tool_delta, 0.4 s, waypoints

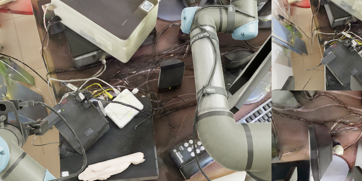R 283 1215 737, -13 97 21, -95 -5 -32, 88. L -310 1033 277, -5 88 47, 99 0 11, 88. Camera 1461, 0 94 34, 100 0 0

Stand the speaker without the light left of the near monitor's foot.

R503501581499500494499
